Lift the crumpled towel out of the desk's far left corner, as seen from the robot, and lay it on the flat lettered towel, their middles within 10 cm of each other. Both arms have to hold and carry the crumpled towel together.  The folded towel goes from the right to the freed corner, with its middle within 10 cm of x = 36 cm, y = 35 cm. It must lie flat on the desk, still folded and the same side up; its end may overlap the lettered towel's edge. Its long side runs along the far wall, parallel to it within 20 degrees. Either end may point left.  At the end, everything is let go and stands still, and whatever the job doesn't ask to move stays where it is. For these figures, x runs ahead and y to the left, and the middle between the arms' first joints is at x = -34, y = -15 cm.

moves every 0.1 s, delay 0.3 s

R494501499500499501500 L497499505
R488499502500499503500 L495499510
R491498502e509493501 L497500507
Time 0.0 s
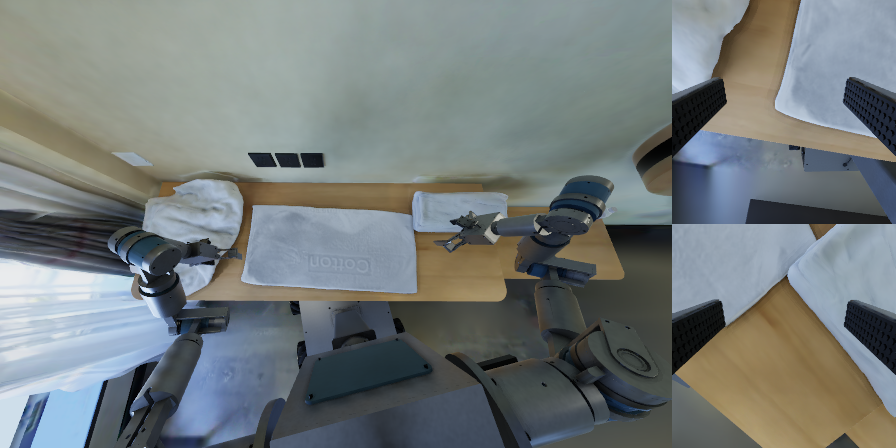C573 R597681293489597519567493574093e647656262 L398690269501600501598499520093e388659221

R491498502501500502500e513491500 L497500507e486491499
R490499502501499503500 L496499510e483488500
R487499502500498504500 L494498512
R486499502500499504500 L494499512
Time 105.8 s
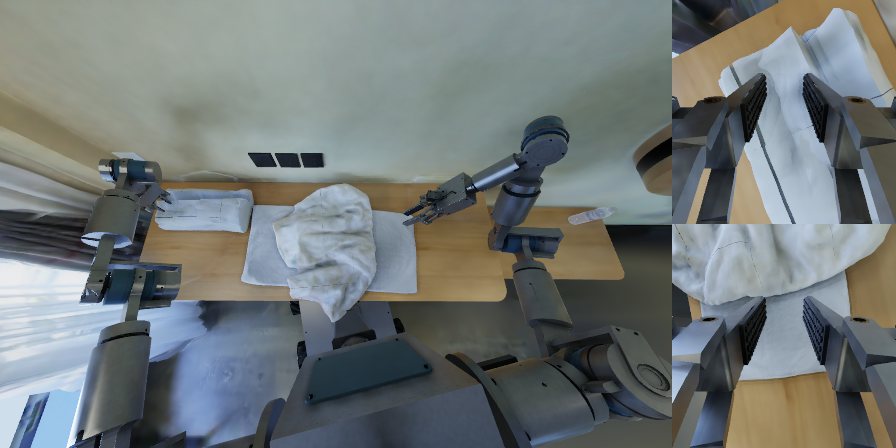C573 R560666302459591493521517596032e624649279 L317696326459591510542509590032e386604246

L512496507499511499508
L512499508500511498505
L511499508500512498508
L511500508500512499508
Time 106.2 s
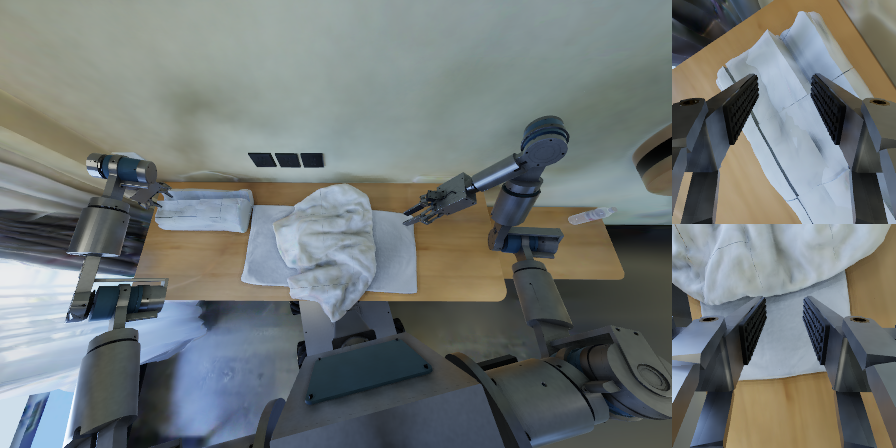C573 R560666302459591493521517596032e624649279 L324686328460590516552508585046e373611238

L511500508500512499506e500509498
L511500508500512498508e502509499
L511501508500511498507
L512500509500512499505
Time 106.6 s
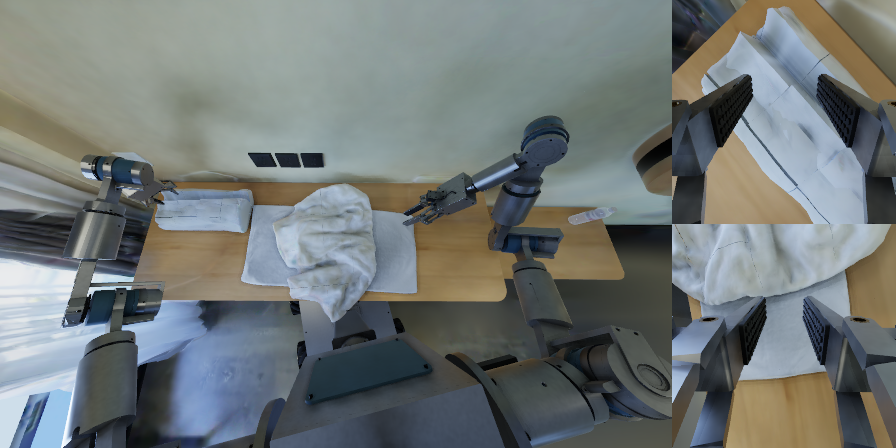C573 R560666302459591493521517596032e624649279 L329685332466591523568507573056e371612235

L512500509500512499508
L512500509499512498508
L512500509499512498506
L512500509500512498509
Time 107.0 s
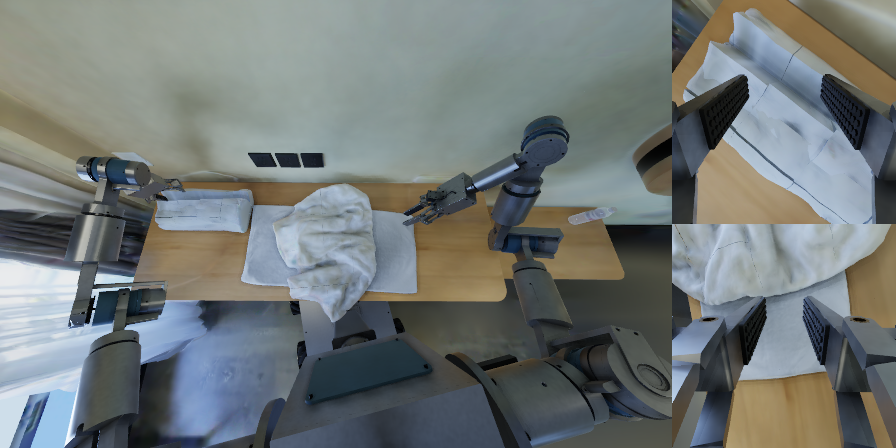C573 R560666302459591493521517596032e624649279 L334686335471592527579507561062e370615235

L512500509500512498508e505502503
L512500509500511498505e507501505
L512500509500511499508
L511499508500511499508
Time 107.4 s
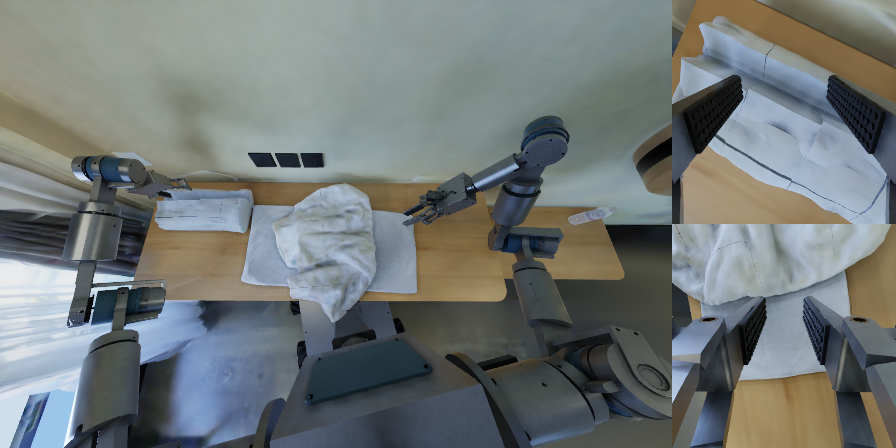C573 R560666302459591493521517596032e624649279 L339687339480593531590505542073e371614235

L510499508500510498506
L508499507500507498500
L508499506500506499508
L508499505500507499508e506497504
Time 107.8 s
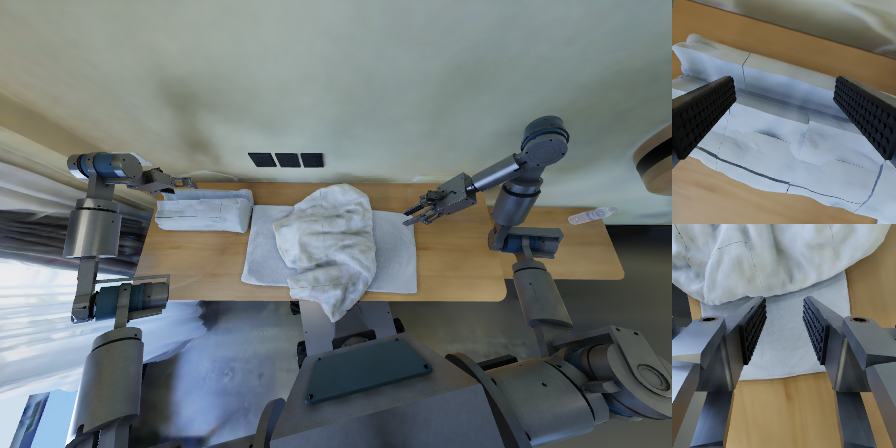C573 R560666302459591493521517596032e624649279 L343687342487594533596504526081e374613237

L507499505500507499505
L506499505500506499500
L506499505500505499500
L506499504500504499500e506494504
